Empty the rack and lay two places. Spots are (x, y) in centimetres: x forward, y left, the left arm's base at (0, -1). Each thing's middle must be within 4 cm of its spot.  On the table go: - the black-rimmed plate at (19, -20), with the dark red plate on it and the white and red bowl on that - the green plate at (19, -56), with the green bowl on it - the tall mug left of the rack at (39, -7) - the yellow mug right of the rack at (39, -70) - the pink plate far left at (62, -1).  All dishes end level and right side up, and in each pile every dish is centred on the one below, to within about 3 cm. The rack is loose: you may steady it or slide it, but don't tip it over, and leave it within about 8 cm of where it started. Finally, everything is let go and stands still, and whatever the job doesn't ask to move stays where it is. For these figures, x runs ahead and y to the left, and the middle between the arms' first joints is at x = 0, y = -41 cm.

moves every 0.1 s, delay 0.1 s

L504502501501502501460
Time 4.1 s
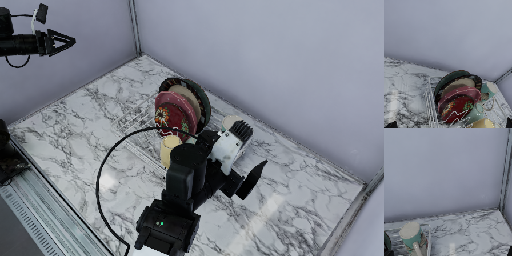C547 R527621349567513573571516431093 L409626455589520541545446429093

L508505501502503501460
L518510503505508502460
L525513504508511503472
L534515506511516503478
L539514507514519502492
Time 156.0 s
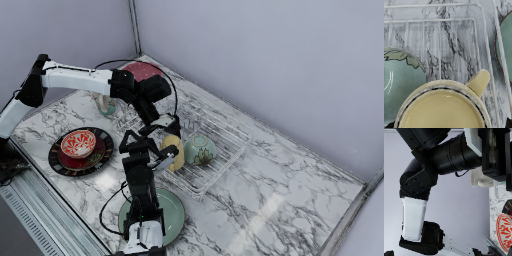C547 R460656382470498596500600502093 L483691404549576457434499425092

L511507500501497500500
L510505501502497500500
L509503501502496500500
L506500502502496500500
L506499503501496499500
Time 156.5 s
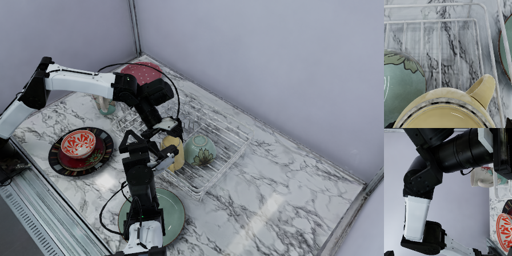C547 R460656382470498596500600502093 L484693403548576456434499425092

L505499504501496499500
L505499504501496500500
L503500503501497500500
L502500502
L502500501
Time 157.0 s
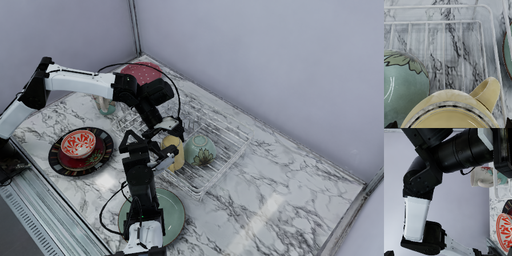C547 R460656382470498596500600502093 L485693404550576458436500423092

hold
hold
hold
hold
hold
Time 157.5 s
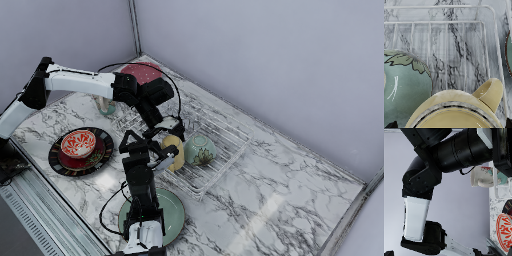C547 R460656382470498596500600502093 L486692404551576459437501423092

hold
hold
hold
hold
R500500500500500500460 L500499500500501500460
R499500500500500500460 L499500500500501500460
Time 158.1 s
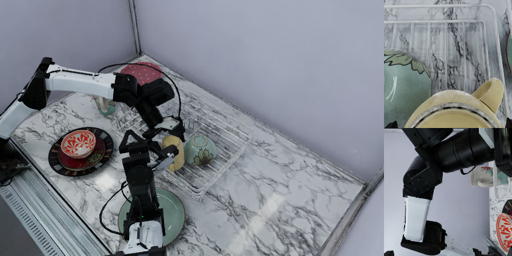C547 R460656382470498596500600502086 L486693404550576459437501423085

R500500500499500500464 L499500500500500500460
R500500500500500500488 L498500500500500501460
R500500500500500500493 L498500500500500501460
L498501500500500501460
hold
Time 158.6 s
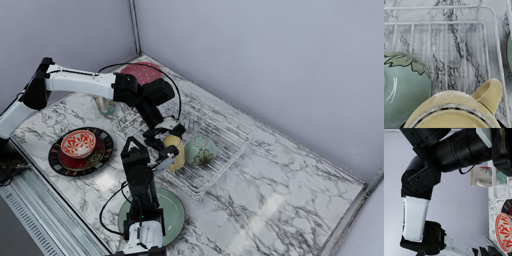C547 R460657382470498596500600502043 L486693404551576459436501423069

hold
L498497500
L498494500
L498485500500500500490
L498477501
L498466501500500498490
L498457502500500496490
L497452502498499496490
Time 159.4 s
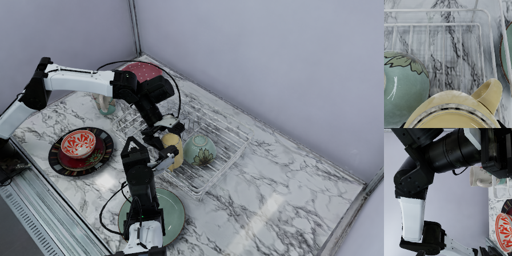C547 R460657382470498596500600502043 L485689403549577459436499423069

L496447503496497495490
L495443504491495495490
L492441503486493495490
L488434506480490495490
L485427509476487494490
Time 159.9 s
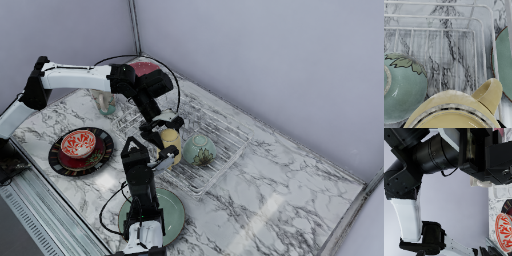C547 R460657382470498596500600502043 L484684403548576457439494421069

L483425511473486494490
L484429512472485494490
L486435511472485494490
L486440508472486495490
L487440505471488494490
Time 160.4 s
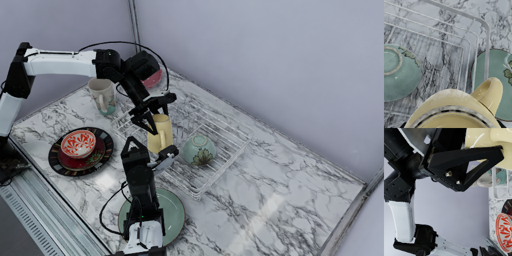C547 R460657382470498596500600502043 L477671408555566449457470415069

L487437504471489492490
L485437505471489492490
L484437506471489491490
L484438507472489491490
L483440507472490491490
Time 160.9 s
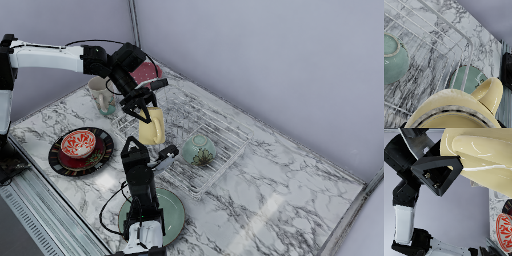C547 R460656382470498596500600502043 L471664411562553442475443422069

L482442507472491491490
L481445507472491491490
L479447508472492492490
L479448508473492492490
R499500501 L478450509473493491490
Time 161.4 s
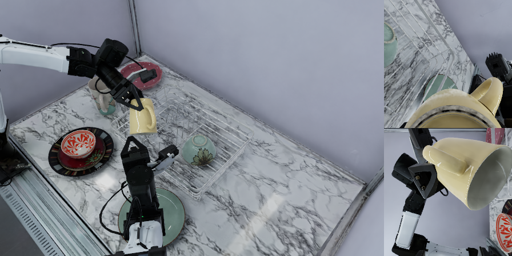C547 R460656382470498596500600502043 L464659414570537439491420441069

R499499503 L477452509474493491490
R496499510 L475455509474493491490
R494498518 L475456509474493492490
R491498526 L475458508476493491490
R490499528 L478459508479494491490
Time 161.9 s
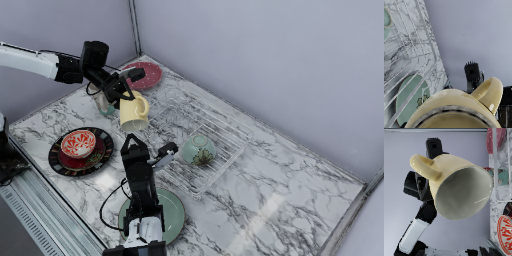C547 R459656385470498595500600502043 L457656418577521440502405470069

R491498525 L480461507483495490490
R493499522 L483462506487496490490
R494499518 L484465505491497490490
R495499515 L485467504493498490490
R495499512 L486469504495498490490
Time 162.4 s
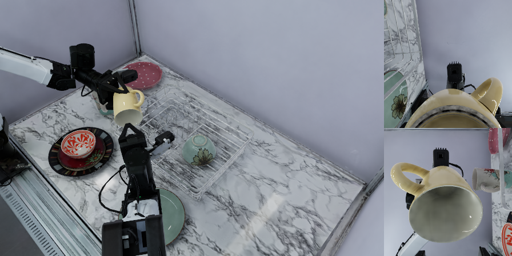C547 R456656394470498595500600502043 L452654420582510443507401491069

R495499511 L487471504496498490490
R496500508 L488472503499498490490
R496501508 L488472503499498490490
R497502508 L488473504499498490490
R497501509 L488474505499497490490
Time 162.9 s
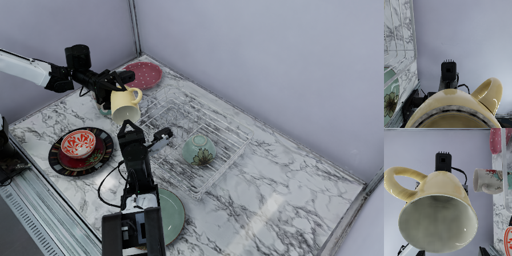C547 R455656397470498595500600502043 L451653420583507444508400499069

R497501507 L489475505500498490490
R497501504 L491474504502498490490
R498501503 L492473503503498489490
R498500502 L492473503503498490490
R498500502 L492474503503498490490
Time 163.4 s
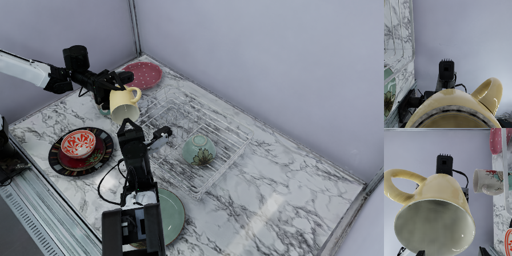C547 R455656398470498595500600502043 L450653421583505445508400502069

R498500502 L493476503504499490490
R498500502 L496483502503499492490
L499493501502500496490
hold
L500504500
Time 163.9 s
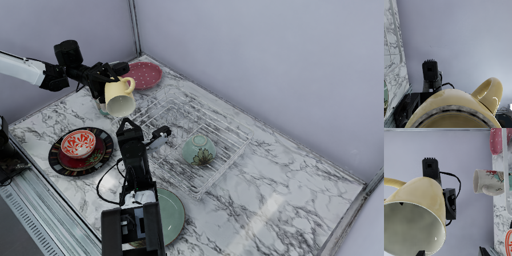C547 R454656399470498595500600502043 L448646421584499446498400499069

L500504500
L501504500
L501503500
L501503500
L501503501
L501503501
L501503501
L501503501
R499499501 L501503500
R498498503 L501503501
R496497505499499500500 L501503501
